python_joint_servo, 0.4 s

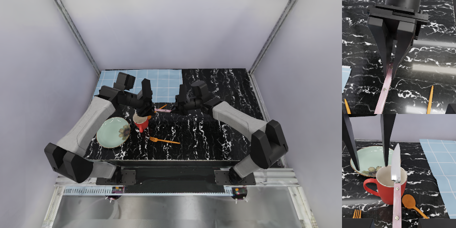R joints 33 92 66 -9 -45 -30, 301 13 171, 10 91 -40, 99 -8 6, 9. L joints -21 81 80 -55 41 48, 270 107 224, 15 -77 -62, -99 -16 -4, 35. Camera -116 9 853, 51 1 -86, 0 -100 -1
right.servo_j([0.574, 1.606, 1.157, -0.162, -0.792, -0.527])
right.gripper.move(0.009)
left.servo_j([-0.369, 1.414, 1.395, -0.963, 0.718, 0.836])
left.gripper.move(0.035)

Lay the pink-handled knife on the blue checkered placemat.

right.servo_j([0.726, 1.840, 1.220, 0.160, -0.100, -0.036])
right.gripper.move(0.000)
left.servo_j([-0.309, 1.116, 1.020, -0.784, 0.520, 0.536])
